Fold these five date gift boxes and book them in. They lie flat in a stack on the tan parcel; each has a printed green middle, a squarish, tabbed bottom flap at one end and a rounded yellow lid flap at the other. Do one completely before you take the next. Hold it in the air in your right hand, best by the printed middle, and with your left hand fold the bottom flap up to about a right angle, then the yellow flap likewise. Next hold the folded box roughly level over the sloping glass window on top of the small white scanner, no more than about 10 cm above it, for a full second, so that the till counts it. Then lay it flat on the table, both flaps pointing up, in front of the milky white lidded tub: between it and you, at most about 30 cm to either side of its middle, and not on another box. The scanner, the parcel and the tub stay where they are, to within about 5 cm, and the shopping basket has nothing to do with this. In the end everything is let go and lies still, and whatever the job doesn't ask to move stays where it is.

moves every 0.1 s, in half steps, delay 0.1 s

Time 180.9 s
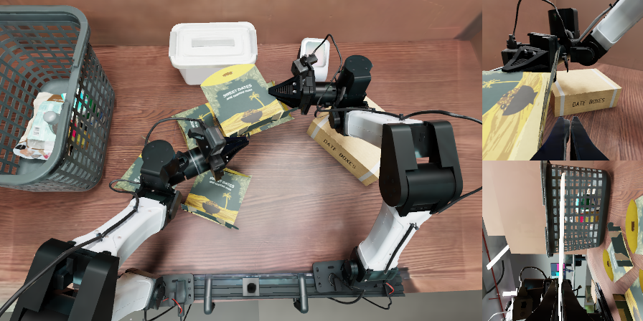C570 R514646345400500502500600498001 L502642312589504545545495411000

L491460510510502498500
L492464508510502498500
L492466508510502498500
L492466508510502498500
L492464508510502498500
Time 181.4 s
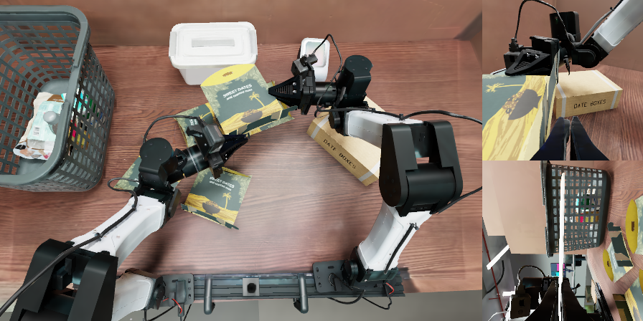C570 R514646345400500502500600498001 L501641313589504545545496411000

L495470504508502499500
L498480501506502499500
L498490501
hold
hold
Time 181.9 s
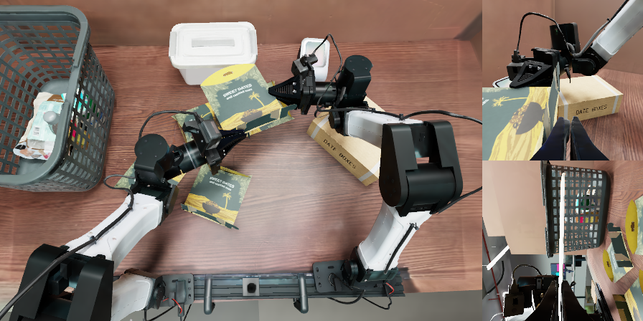C570 R514646345400500503500600498001 L501637313590501544544498410000

hold
hold
L485502491
L470504480
L449512463
L441530447494502502500
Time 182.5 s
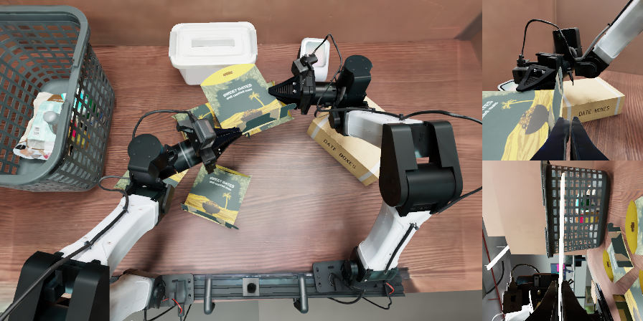C570 R514646345400500503500600498001 L496635312589499546546501411000

L442548466492506506500
L446554490492510506500
L457562521490514507500
L467566540490516507500
L484542533495514504500
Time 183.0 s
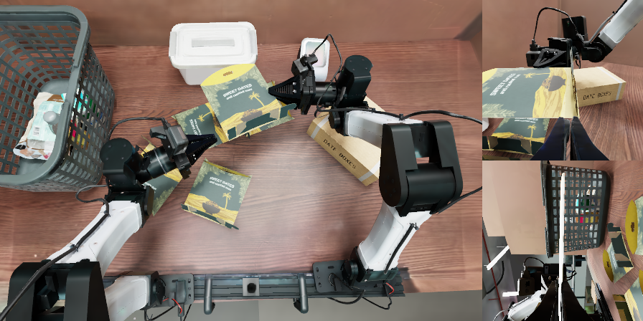C570 R514646345400500503500600498001 L483642314590505544544498410000

L485536537500512504500
L480540545497512503500
L482538540497510503500
L483542542499510503500
L482542549500512504500
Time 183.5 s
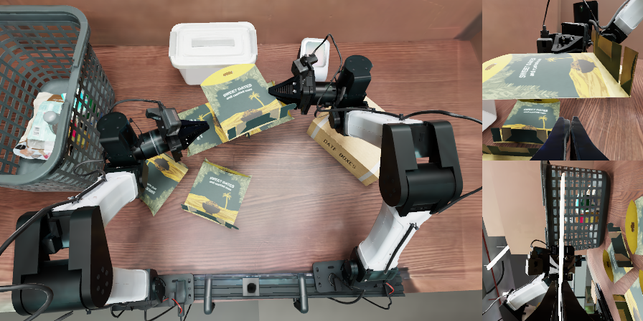C570 R514646345400500503500600498001 L479647324592507540540499408000

L484542539497510503500
L488538544502512504500
L495536554502514504500
L497534545502512504500
L506532545503514503500
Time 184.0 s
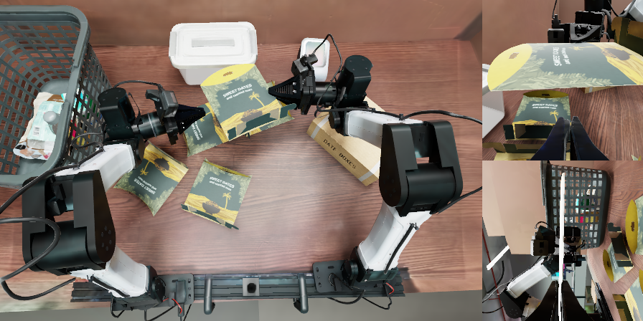C570 R514646345400500503500600498001 L476652336593510534535496406000

L515526555503518503500
L527526569502520504500
L540524568504522505500
L554520562507526506500
L561518561509528505500
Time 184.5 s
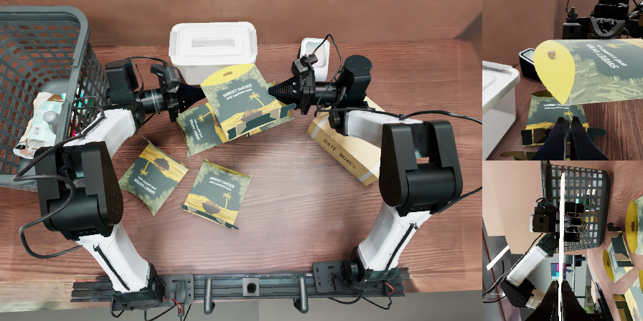C570 R514646345400500503500600498001 L478653351596514525526493404000

L553504547512524503500
L545492533513520501500
L533478512510514498500
L528474499506512498500
L527478486498510496500
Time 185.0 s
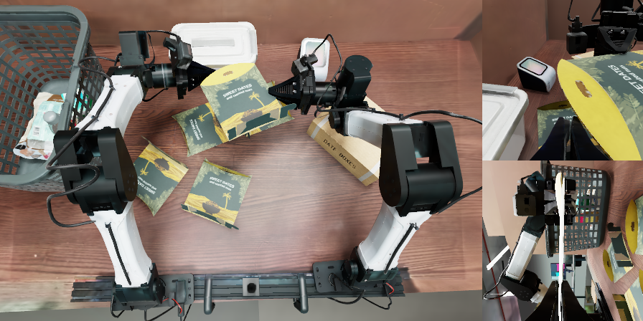C570 R514646345400500502500600498001 L483647359597516518519498402000

L528472484501508497500
L532474478500508496500
L533466471500508496500
L535470465498508496500
L532484463495506498500
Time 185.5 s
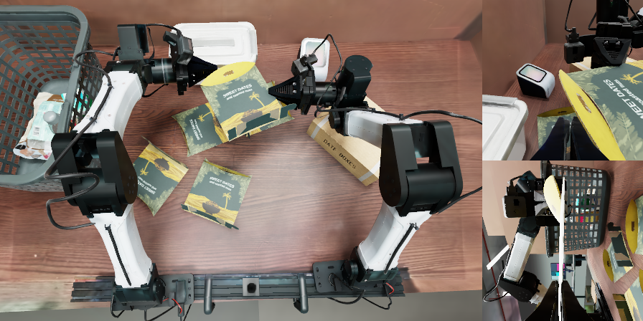C570 R514646345400500502500600498001 L485641358597515517517502402000

L527500471492506497500
L523508477490506498500
L520512481490506498500
L521510482492506497500
L521510482493506499500
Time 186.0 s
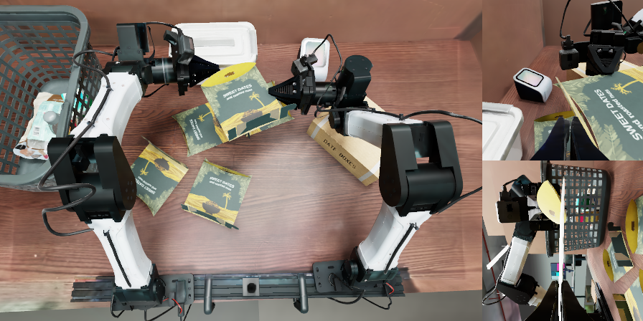C570 R514646345400500502500600498001 L485640356597515517517501401000

L521510482493506499500
L517508484495504498500
L511506489
L504500494
L501494497
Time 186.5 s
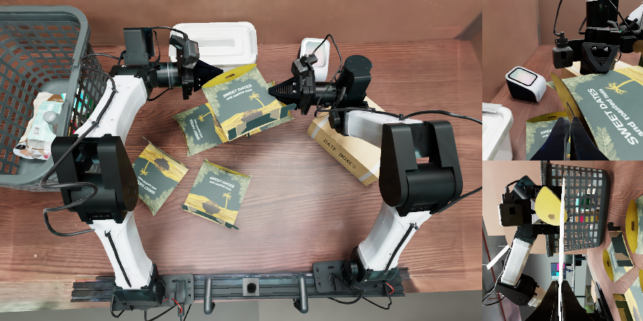C570 R514646345400500502500600498001 L488642354598515515515498401000

L499494498
L500496500
hold
hold
hold
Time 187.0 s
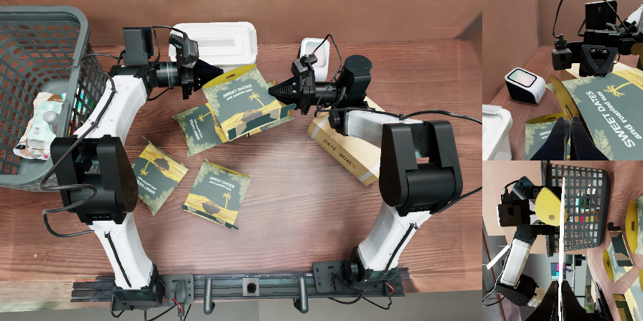C570 R514646345400500502500600498001 L488641354598514514515498401000

hold
L488492503500494500500
L476484504500486500500
L454474494496474502500
L435468486492462501500
R507502506500508500499 L425476471487456501500
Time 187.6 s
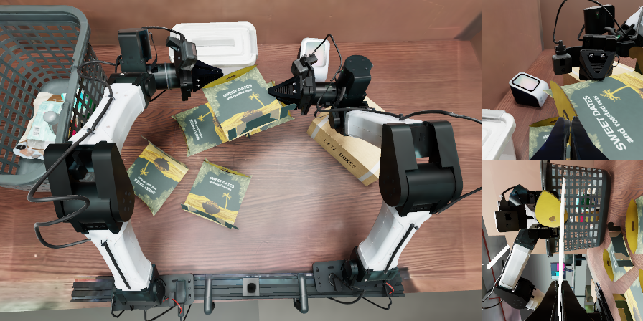C570 R514646345400500502500600498001 L485636351597512521521505402000

R514502513500514500499 L426490460485454500500
R528508525497530499499 L437504453482456499500
R541512535493542499499 L438510452482456499500
R552510545493554499499 L437508453485456500500
R559496551497558499499 L437506453489454500500
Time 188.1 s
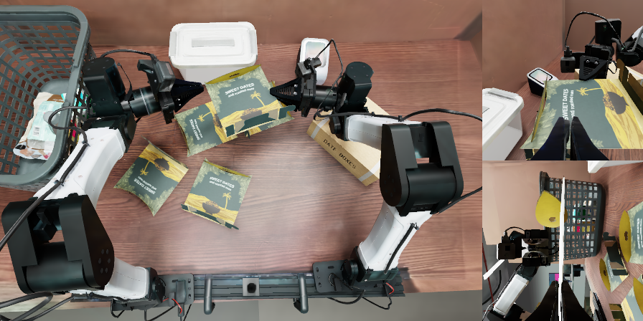C570 R518650348401501517501600498001 L475633336590512542542501409000

R559486553501560497499 L435504454492454501500
R559480553504560498499 L435506454492454501500
R562480554504562498499 L434506456494454501500
R564484553502562499499 L435506454494456501500
R566486552502564499499 L435506454494456501500
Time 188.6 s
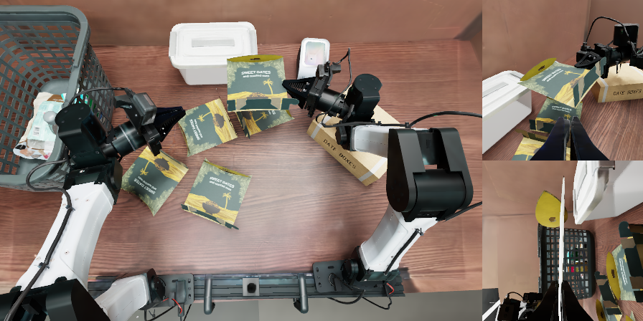C570 R525652356411504546503600497001 L467631322579513560560501420000

R567486550504564498499 L434506452494456501500
R567486550504564498499 L438508457493458499500
R565486546502564499499 L441510464493460499500
R564486542503564501499 L455514486491470499500
R560486540504564500499 L465516504491480499500
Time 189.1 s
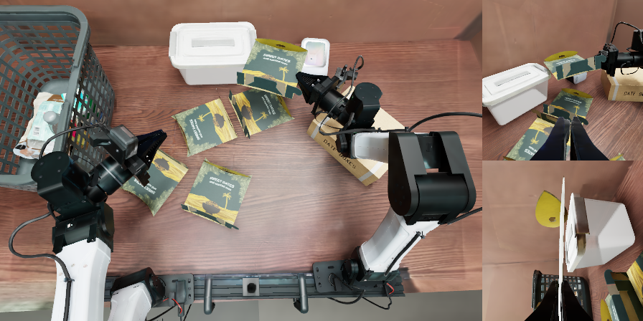C570 R536655365434507575505600495001 L460628308566512574575501434000

R557488537504562500499 L470518517491484499500
R559492536503562501499 L473518518491486499500
R560500533501564502499 L475520517491488499500
R559508531501564502499 L475518517491488499500
R558518530498564501499 L480514515494490501500
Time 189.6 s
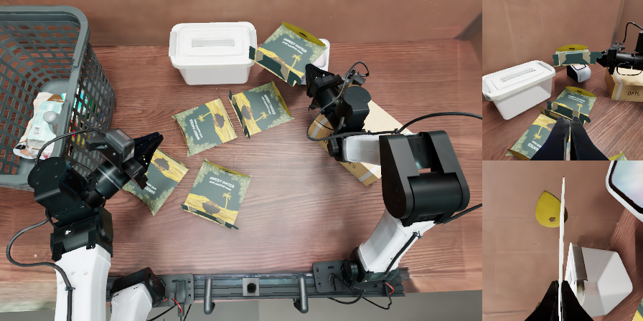C570 R544655373468505594505600496001 L457630309562514577578499437000

R561526531496566502499 L487506510498494501500
R562518532499566503499 L493500505
R560504533503562503499 L497498503
R550494526505550502499
R546494522503544503499
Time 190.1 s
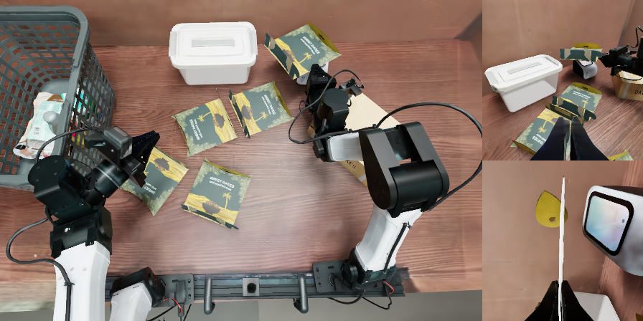C570 R551661377501509600505599491001 L455631310560515579580498440000

R538496518503538503499 L500496500
R533498516503534503499 L500494500
R530500515502530504499 L500496500
R524498511502524504499 L502496499
R523496512503524503499
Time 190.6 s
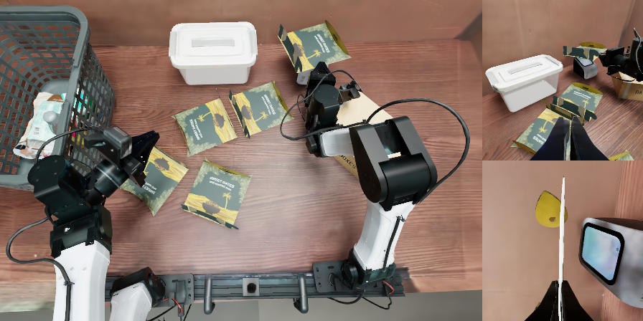C570 R555663380518508598505599491001 L455631310559515579580498440000

R521498513503524503499
R518498512502522504499
R515496509502516504499
R511492506504512505499
R509492505504508505499
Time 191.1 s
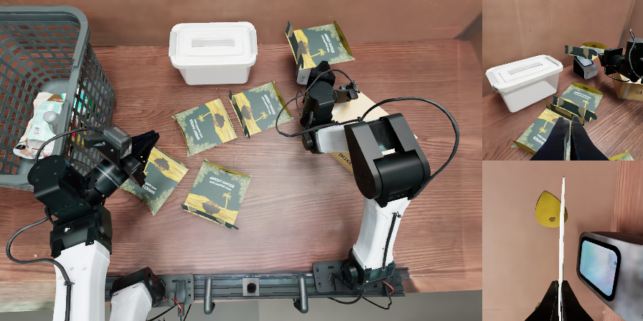C570 R558663381528508596504599490001 L455631310559515579580498440000

R504494505502504504499
R504492505503504503499
R502492506
R502494504
hold
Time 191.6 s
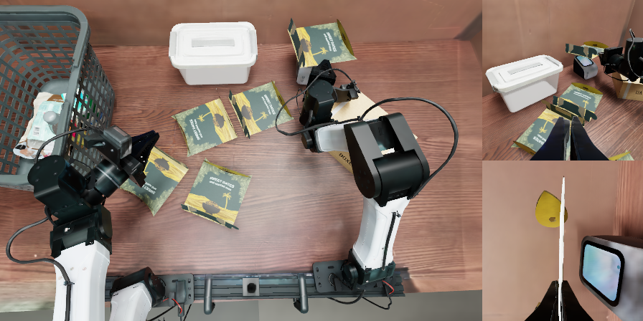C570 R558662381530507595503600492001 L455631310559515579580498440000

hold
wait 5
R491498480498498501499
R483494460496496500499
R475490437493494499499
R476476419493494499499
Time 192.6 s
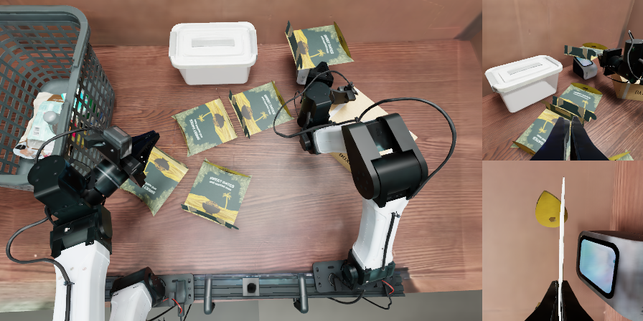C570 R555665378528511595504599488001 L455631310560515579580498440000

R477458414498494501499
R478458414498496501499
R480468413497496499499
R482474412496496500499
R482476412496496500499
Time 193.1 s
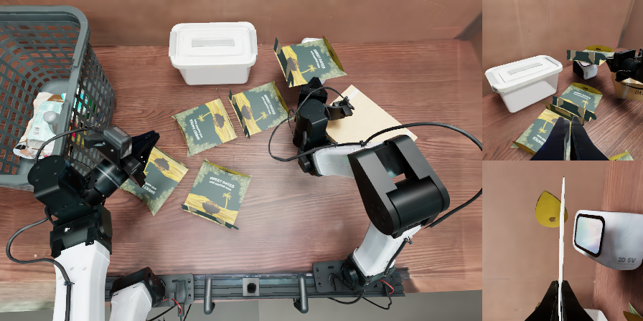C570 R548660364523514596505599485001 L455631310560515579580498440000

R482474412496496500499
R484474411496496500499
R487476412496498500499
R487476412497498499499
R487478412497498499499
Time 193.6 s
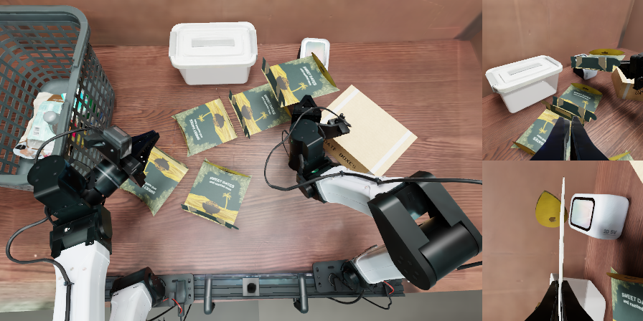C570 R541656347517519597508598480001 L455631310560515579580499440000

R489482413496500500499
R491482413496500502499
R494482414498500501499
R496484413498500501499
R503494414496500500499
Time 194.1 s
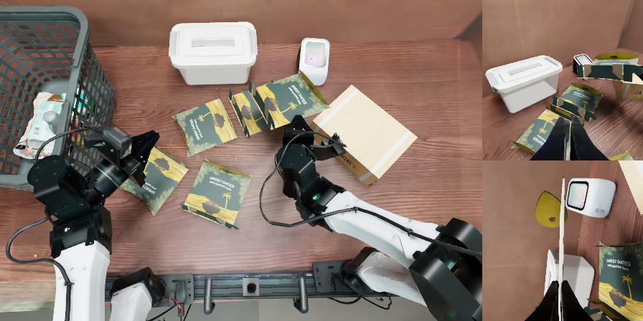C570 R532652329511524596513596474001 L455631310560515579580499440000

R509502414494498501499
R524516418488494498499
R534528422486492497499
R545540431484490498499
R545552437481486497499
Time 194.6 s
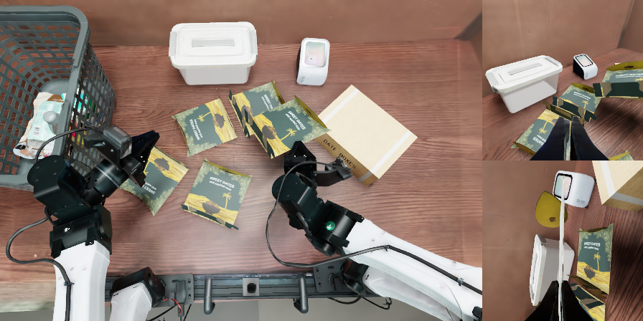C570 R533654314506533594520592467001 L455631310560515579580499440000

R535566450481484497499
R524576459483482496499
R515584474484486494499
R511582485489490494499
R507560491493492494499
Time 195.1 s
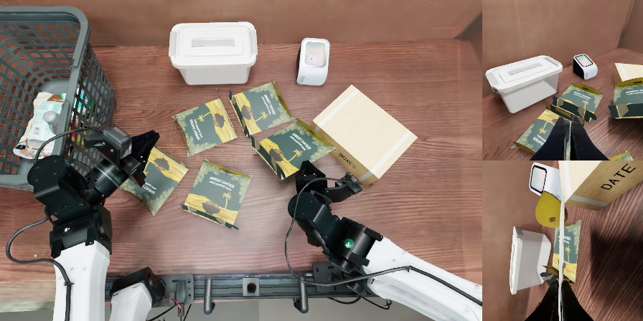C570 R538664306498541591523589461001 L455631310560515579580499440000

R510558493492496492499
R512552497495498493499
R512552497495498493499
R517548495494498492499
R517540495495498493499
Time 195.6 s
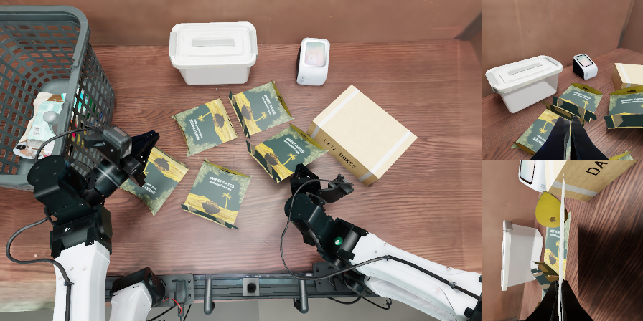C570 R536672307496542591524588460001 L455631310560515579580499440000

R517536495495500493499
R517538493495500493499
R517538493497500493499
R517536495498500494499
R520532491497500493499
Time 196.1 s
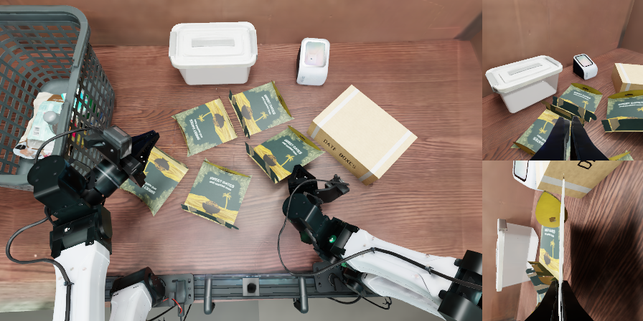C570 R536676308496542591524588460001 L455631310560515579580499440000

R522524491495500493499
R520518491495500493499
R520516491
R518516492
R518514492
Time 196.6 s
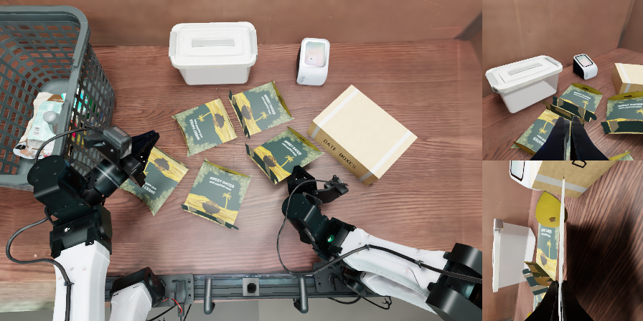C570 R536678308497543590526588459001 L455631310560515579580499440000

R514510492
R508504494
R504502498
hold
hold
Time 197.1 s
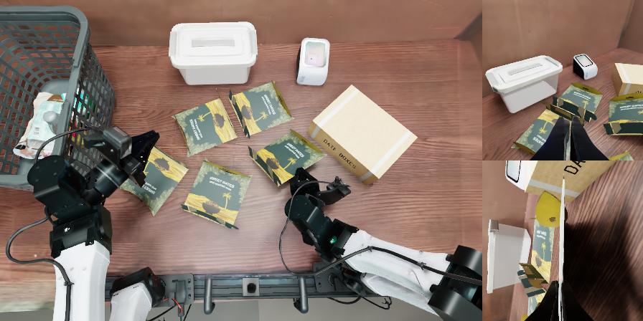C570 R538679307497544590527587458001 L455631310560515579580499440000

hold
R502502499500500500519
R502504499500500500519
R502514495497500497516
R501522493491500495505
R503538488483502492509
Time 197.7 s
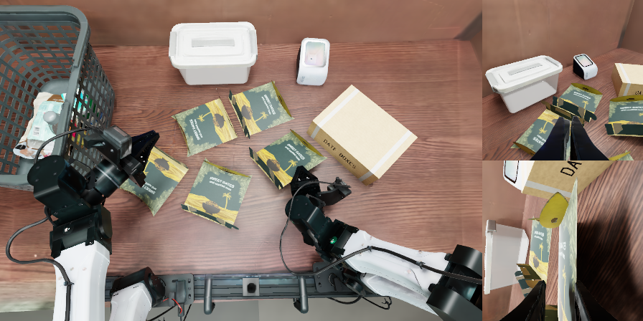C570 R539680306498545589528586457022 L455631310560515579580499440000

R502546484478502490507
R497540484480502493508
R492528486485502500505
R491508489491502504500
R489496485496502506500
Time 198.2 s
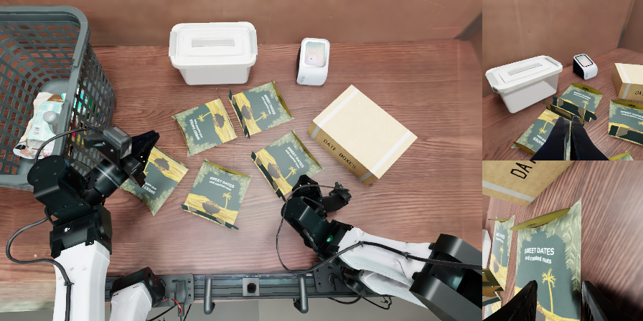C570 R544692301506560580539573443035 L455631310560515579580499440000

R489462485505502511500
R492436486512502517500
R491406493523504523500
R490390498527504523500
R489382505528506521517
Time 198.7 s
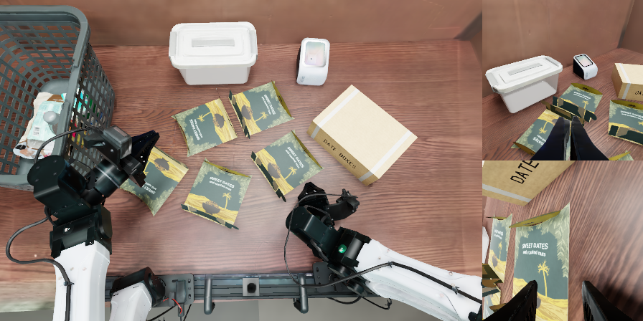C570 R546686295503560580538573444035 L455631310560515579580499440000

R485376511528506521517
R486390513524506516521
R489408511520506511513
R491434510515506509506
R491452510512504508500
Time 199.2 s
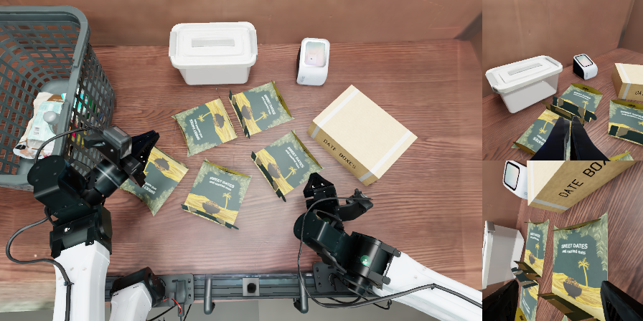C570 R546669295500550586533582452064 L455631310560515579580499440000

R492464508509504507500
R492468506508504508500
R492468506508504508500
R492468506508502508500
R493474505507502506500
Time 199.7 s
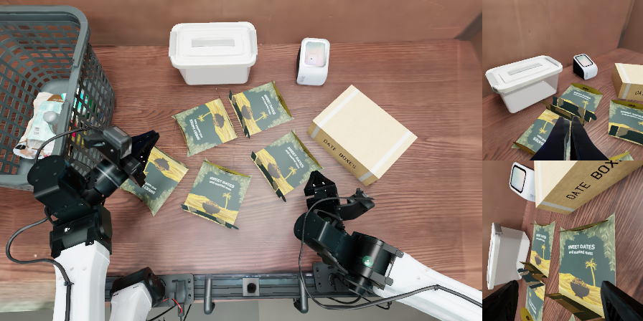C570 R545667296500549587531583454064 L455631310560515579580499440000

R497486503
R499492503
hold
hold
hold
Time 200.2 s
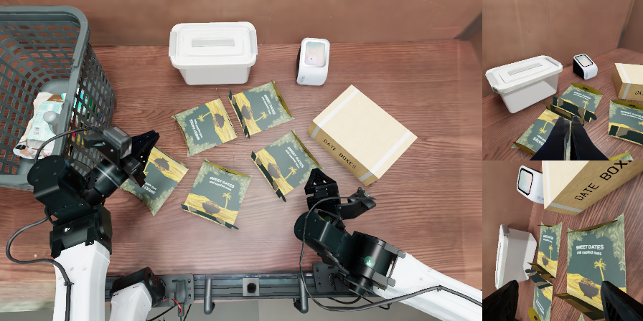C570 R545665296500547588530584455064 L455631310560515579580499440000

hold
hold
hold
hold
hold
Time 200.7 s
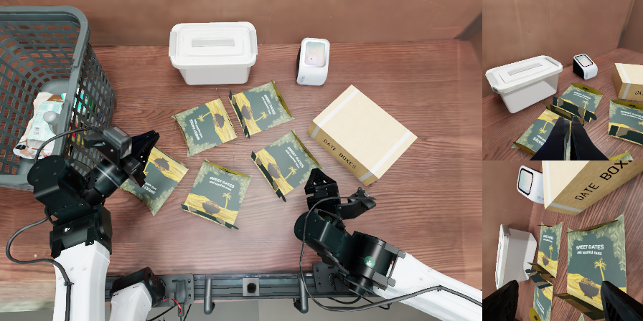C570 R545665296500547588530584455064 L455631310560515579580499440000

hold
hold
hold
hold
hold
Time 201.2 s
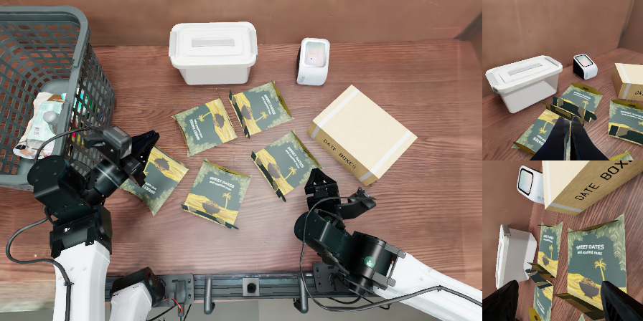C570 R545665296500547588530584455064 L455631310560515579580499440000

done
